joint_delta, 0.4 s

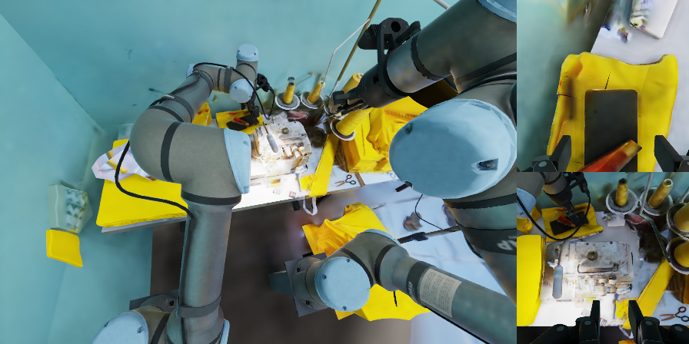R joints -73 -55 -111 -78 83 16, 378 -308 429, 47 0 -89, -1 -100 0, 32. L joints -109 -143 -52 -68 87 46, 751 -168 82, 9 -11 -99, -91 -41 -4, 83. Camera 69 4 740, 46 -19 -86, -22 -97 10

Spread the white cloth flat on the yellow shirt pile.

R500500500500500500499 L503517503481499503501
